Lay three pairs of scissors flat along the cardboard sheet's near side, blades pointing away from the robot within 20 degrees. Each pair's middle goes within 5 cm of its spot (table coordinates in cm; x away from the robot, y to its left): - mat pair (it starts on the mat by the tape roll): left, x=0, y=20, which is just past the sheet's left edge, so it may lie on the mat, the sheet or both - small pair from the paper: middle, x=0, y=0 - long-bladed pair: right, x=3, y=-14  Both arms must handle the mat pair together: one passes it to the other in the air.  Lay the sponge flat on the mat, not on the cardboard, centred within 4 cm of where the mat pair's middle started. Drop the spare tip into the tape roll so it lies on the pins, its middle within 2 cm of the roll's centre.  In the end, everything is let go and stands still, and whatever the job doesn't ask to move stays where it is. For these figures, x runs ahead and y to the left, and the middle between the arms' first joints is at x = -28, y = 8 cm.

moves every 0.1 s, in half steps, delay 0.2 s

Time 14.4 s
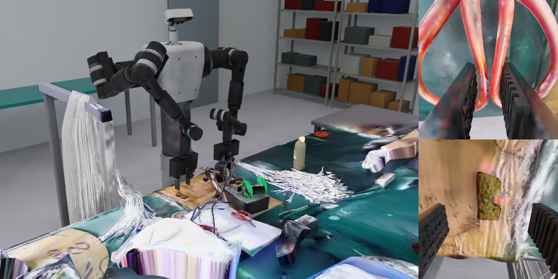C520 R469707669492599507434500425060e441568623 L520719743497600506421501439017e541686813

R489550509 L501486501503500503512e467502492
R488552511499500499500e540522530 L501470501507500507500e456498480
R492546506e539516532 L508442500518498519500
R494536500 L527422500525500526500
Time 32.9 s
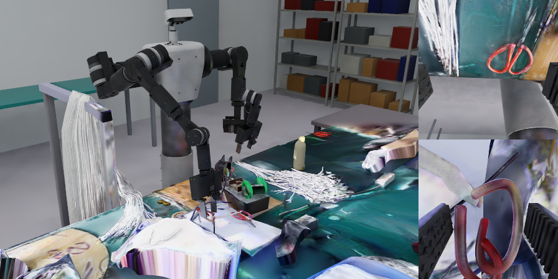C520 R498690583504597474433483428054e441559628 L542690737480596520430501428080e548675788

R473472623484562518490e573470601
R472478633488558513490
R465486632491548508490
R463492631492536500490
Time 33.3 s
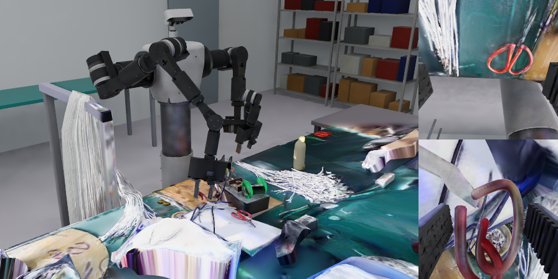C520 R490685608476592470410468472053e457550648 L542690737480596520430501428080e548675788

R458494631493528496490e505458542
R458496631493524493490e492464517
R455510631498522490490
R452520629501520490490
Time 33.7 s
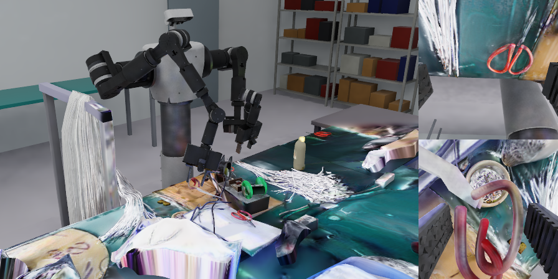C520 R482684636471591470405469498053e462544661 L542690737480596520430501428080e548675788

R448544618504518490490e505514491
R448566612508516488490e512538478
R443586602514514488490
R444596595514512488490
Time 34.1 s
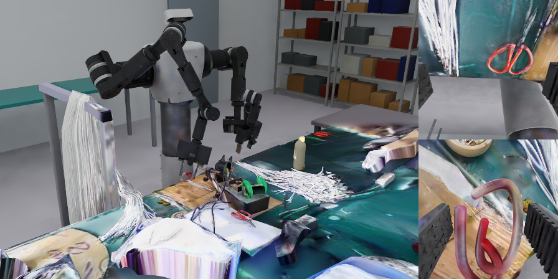C520 R472693660476594475403478513054e463546661 L542690737480596520430501428080e548675788

R449584575511510491490e518578471
R457572566511506494490e511576470
R473554543508504497490
R484540524
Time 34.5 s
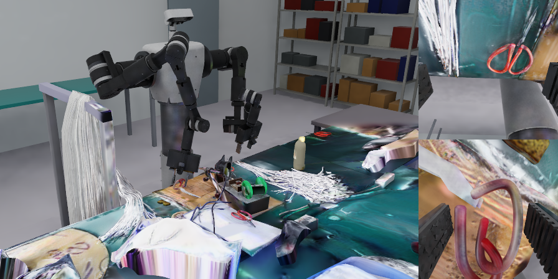C520 R463710675483597484403486519053e467558658 L542690737480596520430501428080e548675788

R492532509
R496530504e488552457
R496518504e485542457
R499508510
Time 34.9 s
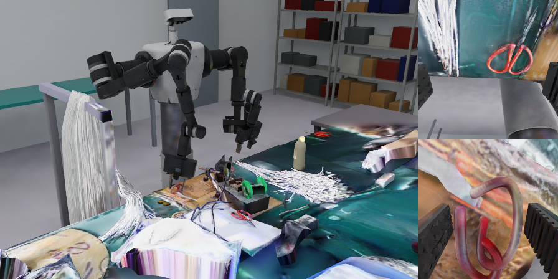C520 R460717677483597485403485518054e468566655 L542690737480596520430501428080e548675788

hold
hold
hold
R500500500500500500517
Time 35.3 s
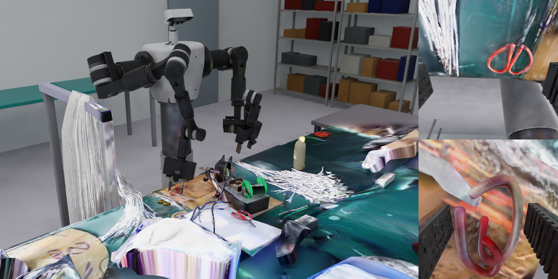C520 R460718678483598487403485520053e466570651 L542690737480596520430501428080e548675788

R500500500500500500517
R500500500500500500513
hold
hold
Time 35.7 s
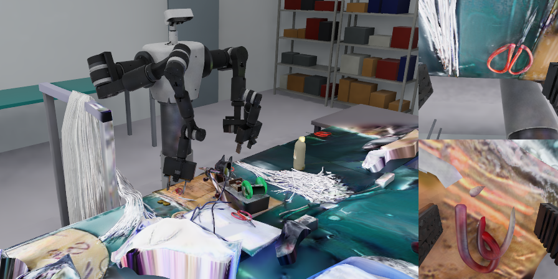C520 R460718678483598487403485520069e466570650 L542690737480596520430501428080e548675788

hold
R503482497503500503500
R505464491506500505500
R521446468511492502500
R534436450516484501500e414474398
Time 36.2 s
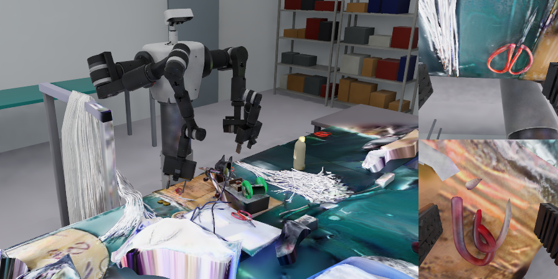C520 R460715678480597489403482518069e462568646 L542690737480596520430501428080e548675788

R552436421521474495500e390482383
R568442406526464489500
R575448390518464486500
R576452388509466487500
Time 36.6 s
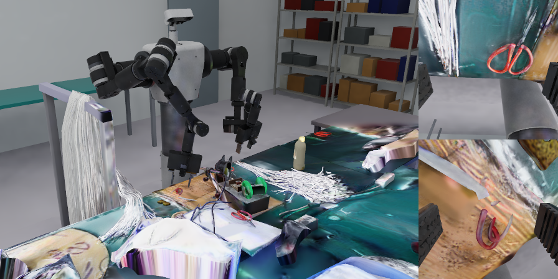C520 R470703665483599500402483491069e447564629 L542690737480596520430501428080e548675788

R580460389496468486500e467480483
R586466389488468484500e493472505
R585468388481466483500
R586472389476468481500
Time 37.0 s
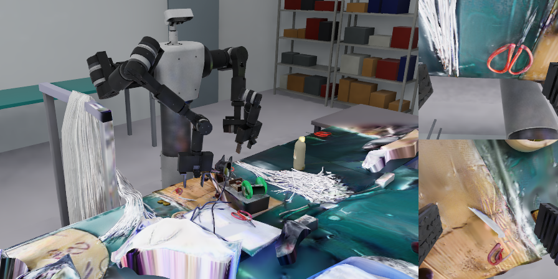C520 R486694642493600497407492465069e435562621 L542690737480596520430501428080e548675788

R591488399476474484500e522498517
R597504404479480484500e537514522
R596522420484490488500
R590536433487498491500
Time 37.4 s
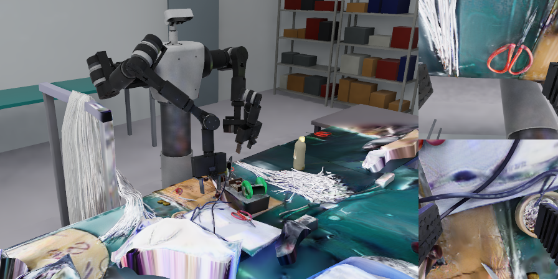C520 R506691619509598481415497447069e438562623 L542690737480596520430501428080e548675788

R567536458493500493500
R541526475496500496500
R521514489e519512515
R505506497e513498512
